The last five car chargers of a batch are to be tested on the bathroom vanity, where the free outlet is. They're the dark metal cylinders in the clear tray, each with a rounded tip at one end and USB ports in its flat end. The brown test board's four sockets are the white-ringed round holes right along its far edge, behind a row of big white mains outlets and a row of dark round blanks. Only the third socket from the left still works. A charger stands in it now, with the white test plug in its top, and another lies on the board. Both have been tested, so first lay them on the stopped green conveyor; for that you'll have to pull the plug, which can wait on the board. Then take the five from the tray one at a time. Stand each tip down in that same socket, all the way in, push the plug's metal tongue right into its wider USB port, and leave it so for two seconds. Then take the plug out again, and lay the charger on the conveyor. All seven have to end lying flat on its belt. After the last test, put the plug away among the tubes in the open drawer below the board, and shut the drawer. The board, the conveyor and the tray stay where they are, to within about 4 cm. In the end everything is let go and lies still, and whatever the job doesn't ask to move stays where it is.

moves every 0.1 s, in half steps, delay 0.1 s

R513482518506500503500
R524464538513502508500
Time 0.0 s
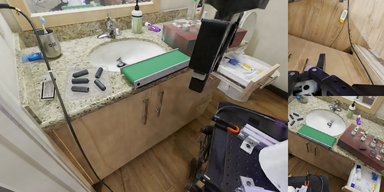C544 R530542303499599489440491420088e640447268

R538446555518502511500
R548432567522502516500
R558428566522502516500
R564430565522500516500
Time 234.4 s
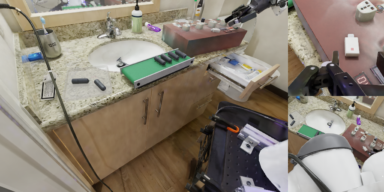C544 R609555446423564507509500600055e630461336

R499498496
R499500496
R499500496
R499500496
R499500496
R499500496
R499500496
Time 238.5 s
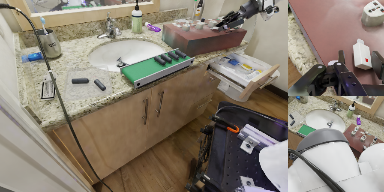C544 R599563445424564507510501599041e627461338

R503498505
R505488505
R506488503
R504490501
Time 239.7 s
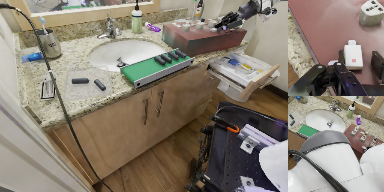C544 R599563447423564507509500600041e627462339

R546446489
R540458488498500498514
R532472489498500498514
R522486489496500497511
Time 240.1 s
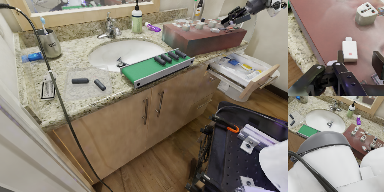C544 R605556446423563508510499600048e628461337

R518494489
R516496490
R511496492
R509496493
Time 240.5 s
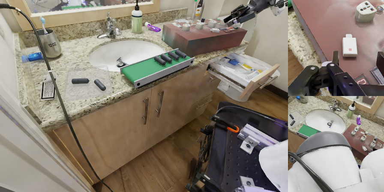C544 R608555446423564508510499600055e629460336

R505498495
R505498495
R503498494
R503498494
R503498494
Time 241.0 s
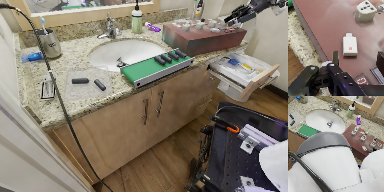C544 R608555446423564508509499600055e629460336

R503498496
hold
hold
hold
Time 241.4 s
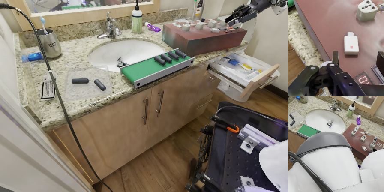C544 R609555445424564507509500600055e629460336

hold
hold
hold
R482514499500498500487
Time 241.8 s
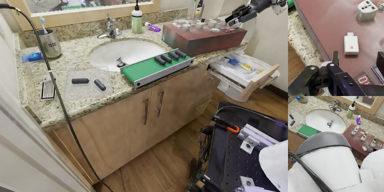C544 R609555445424564507509500600055e629460336

R468524499500498500487
R466526499500498500489
R461532502
R465534506
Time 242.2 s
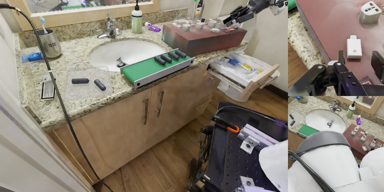C544 R606556444423564505508501600041e628460337

R470534509
R476532512
R479530515504504499500
R479530515506504499500
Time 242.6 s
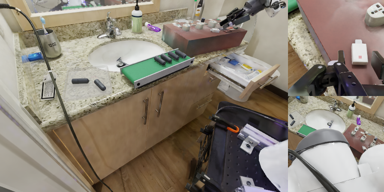C544 R603558443424564503507503600041e627460337

R479530517506504501500
R477530517506504501500
R475530516506504501500
R479526517506504501500
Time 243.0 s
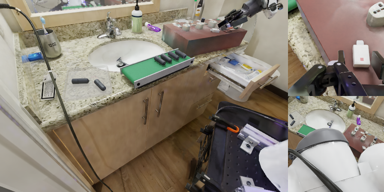C544 R601560443424565503506503600041e626461338

R483522518506504501500
R487518518506504501500
R491516519506506501500
R491516517506506501500
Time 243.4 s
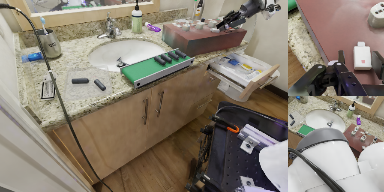C544 R600561443424565503506503600041e626461338

R491516517506506501500
R490514513506504501500
R492510509
R497506504
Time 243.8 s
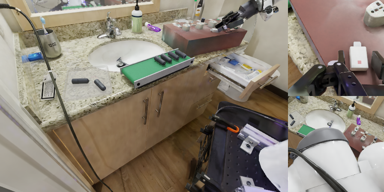C544 R599563445424565506509501600041e626461338

hold
hold
hold
hold
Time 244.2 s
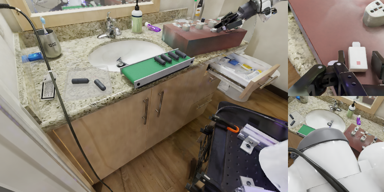C544 R598563445424565507509500600041e626462339

hold
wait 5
R502496498500500502460
R502496498500500502460
R500496498500498500460
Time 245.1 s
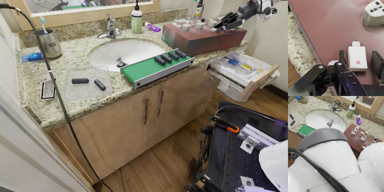C544 R599563445424565507509500600035e626462339

R498498498500498500470
R498498498500498500477
R498498498500498500477
R498498498498498500477
R498498498
R498498498
R498498498
hold
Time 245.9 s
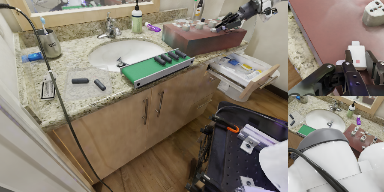C544 R599563445424564507509500600023e626461338

R498478500
R500460502501498496490
R501448504505494483490
R501444506509488471490
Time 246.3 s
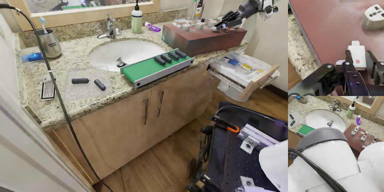C544 R598560446424564506507499600023e625461338

R498444512511484459490
R495450519514484454490
R497458532517484448490
R498468540519484448490
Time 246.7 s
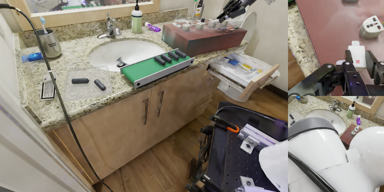C544 R598551447436577504496492600023e621456334

R501474547519484448490
R502480553520484449490
R501484559520484449490
R500486561520484451490
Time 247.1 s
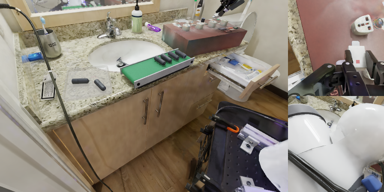C544 R597546452457590505482486597023e614454333

R498488564522482451490
R497490566522482451490
R495494570522482451490
R492498572522482453490
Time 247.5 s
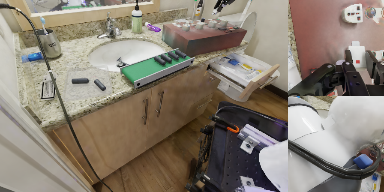C544 R596543458481598511467483593023e609454334

R492506576522480453490
R491510580522480453490
R489516581522480453490
R487518583522480453490
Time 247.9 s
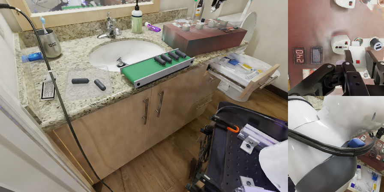C544 R596542466504598519453485587023e603455335

R485522581522478453490
R483526578523478455490
R486522563517484468490
R485526556517484470490
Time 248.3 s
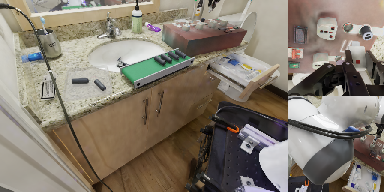C544 R595544474525592529441491580023e598459339

R489526553515484472490
R488526549517484472490
R485524540513488482490
R482524534511488484490
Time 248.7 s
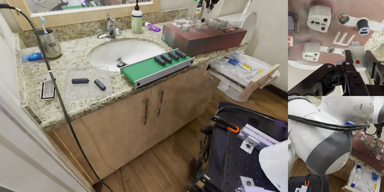C544 R595546478536586536435495576023e594461341

R485524530511488484490
R485524528511488484490
R484528526511488484490
R482530521510488485490
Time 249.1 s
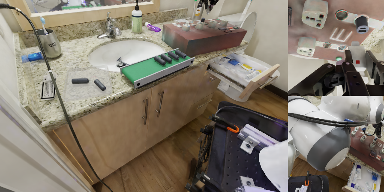C544 R595548481542581540432499573023e592463342

R481528517508490489490
R482524513507490493490
R482520511505492497490
R484516510504492499490
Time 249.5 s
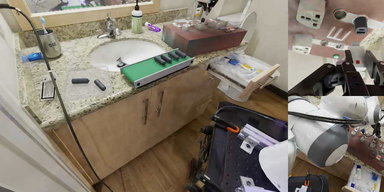C544 R595550482546578543430501572023e590464343

R485516508504494499490
R483516507504494501490
R483516507504494501490
R485516506
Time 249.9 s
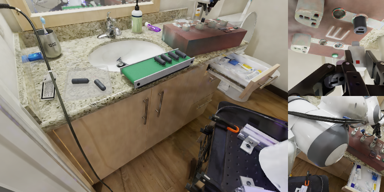C544 R595550483546577545429501571023e590464343

R491510505
R495504503
hold
hold
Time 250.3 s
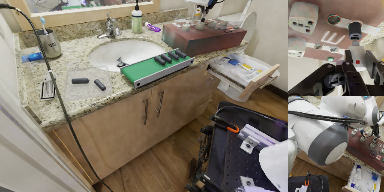C544 R593552483545577546428500569023e589465344

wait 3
R500498500
R500500498
R500504498
R500506498
R500510498
R500512498
R500516498
R500518498
R502516500
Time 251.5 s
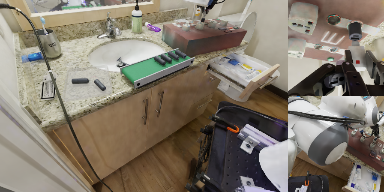C544 R593552483545576546428500570023e589465344

R502512500
R500510502
R496508501
R496506499
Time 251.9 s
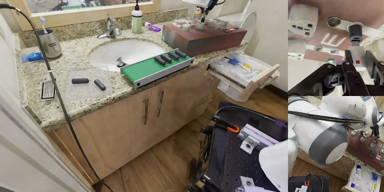C544 R593553483545577546428500570023e589465344

R496506497
R499506496
R503506496
R505508497
R504508499
R502512498
R500514500
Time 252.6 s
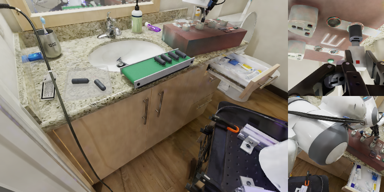C544 R593553483545576546428500570023e589466344

R498520500
R500524500
R500522500
R500516498
R500510498
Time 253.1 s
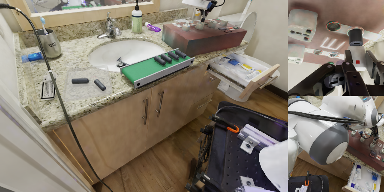C544 R593556483545577546428500570023e589466345

R500506498
R500506498
R500506498
R500506498
R500504498
R500504500
R500504500
R500504500
R500504500
R500504500
R500504500
R500504500498500500514
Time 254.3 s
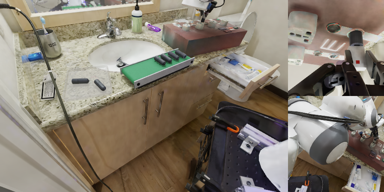C544 R593556483545576546428500569023e589466345

R500504500498500500512
R500504500498500500512
R500502500500500500506
R500494500
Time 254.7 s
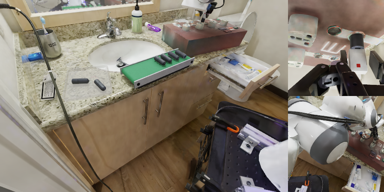C544 R593558483545577546428501569036e588467345

R500490502
R500488502
R500490502
R500490500
R500492500
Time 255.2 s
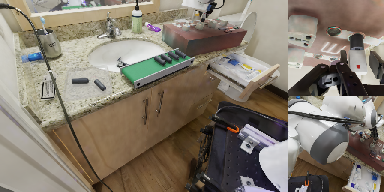C544 R593558483545577546428500569035e588467345

R500494498
R500496498
hold
hold
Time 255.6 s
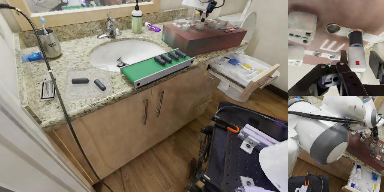C544 R593556484545576547428500569035e589467345

hold
hold
hold
hold
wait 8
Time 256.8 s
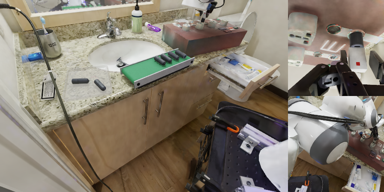C544 R593557483545577546428500569035e589467345

hold
hold
hold
hold
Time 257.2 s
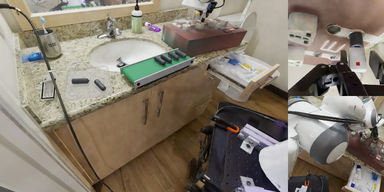C544 R593557483545577546428500569035e589467345

hold
hold
hold
hold
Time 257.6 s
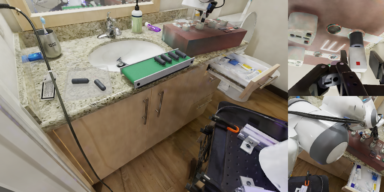C544 R593557483545577546428500569035e589466345

hold
hold
hold
hold
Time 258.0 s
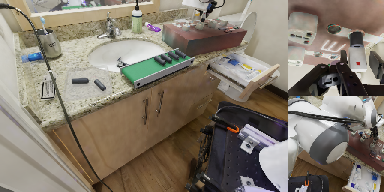C544 R593557483545577546428500569035e589466345

hold
hold
hold
R500500500498500500465
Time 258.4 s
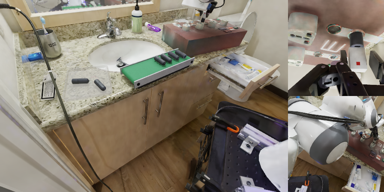C544 R593557483545577546428500569035e589466345

R500500500498500500465
R500500500498500500467
R500500500498500500476
R500500500498500500477
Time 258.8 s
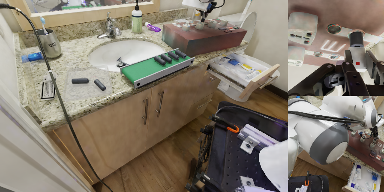C544 R593557483545577546428500570023e589466345

R500500500498500500477
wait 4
R500492502
R500482502
R500472502
R500462502
R498456498498504510490
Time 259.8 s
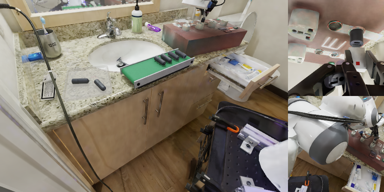C544 R593554483545577545428501570023e589466344

R497454495495508519490
R498456488489514533490
R503460482487516542490
R510468475486518546490
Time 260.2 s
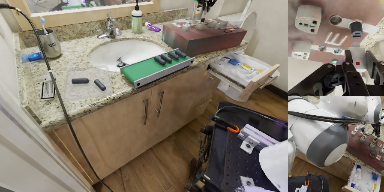C544 R592548481539583539433497574023e591463342

R513476470486520548490
R514486466484520548490
R510490461484522548490
R510496461484522548490
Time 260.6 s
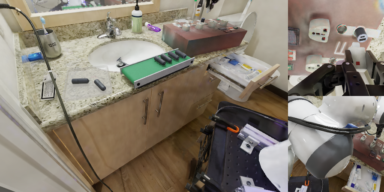C544 R594545475520594528443488581023e597460340

R513498459486522548490
R515502460486522546490
R517506456486524546490
R518508454484524546490
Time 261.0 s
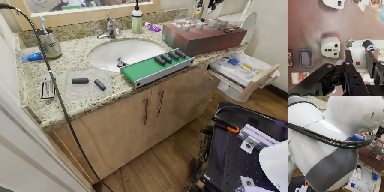C544 R594545469498598518456483588023e603458339

R520510453484526546490
R520510453484526546490
R522512453484526546490
R524514453484526546490
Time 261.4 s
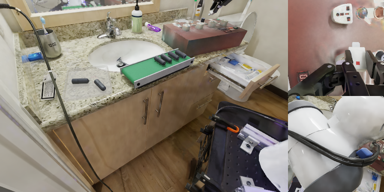C544 R594546462475596509470483594023e608457338

R524516453484528546490
R526518454482528546490
R526520454482528546490
R525522455482528546490
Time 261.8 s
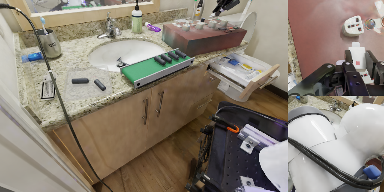C544 R595548455452587505485486598023e614457337

R527526458482530546490
R526532464481530543490
R525538470481528543490
R523542481485524532490
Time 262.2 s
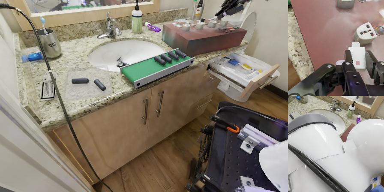C544 R596550448432573504499493600023e619457336

R524546492488518522490
R520546499492514511490
R517544505493510505490
R517540507496508501490
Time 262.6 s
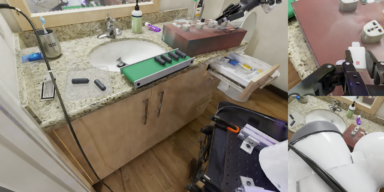C544 R596555445423564505505498600023e622459337

R521538507496508499490
R523536508496510497490
R525538510498510498490
R527540510498510498490
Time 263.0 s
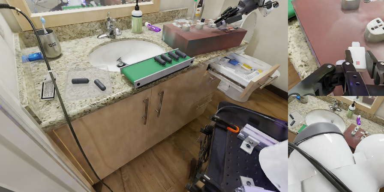C544 R595557445422563504504499600023e623460338

R526542512499510496490
R528538513499510496490
R528532513499510496490
R530528515499512494490
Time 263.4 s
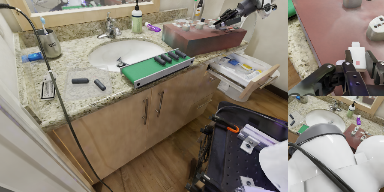C544 R595559444422562503503500600023e623461339

R530526515499512494490
R530524515499512494490
R530524515499512494490
R525522510497510495490
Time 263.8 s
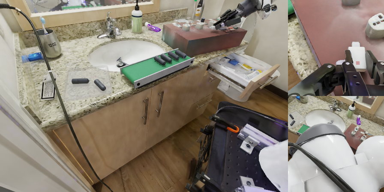C544 R596560445423563504505499600023e623461339

R517516507496508497490
R508508503
hold
hold
